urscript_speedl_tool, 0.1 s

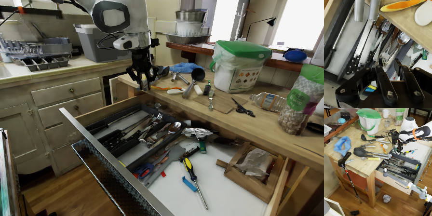R -58 248 650, 13 99 10, 98 -11 -18, 31. Camera 310, 2 47 88, 100 -5 0

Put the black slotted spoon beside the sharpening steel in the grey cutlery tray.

speedl(in_tool([0.109, -0.010, 0.005, 0.02, 0.14, 0.13]), a=5)
rq_move(165)
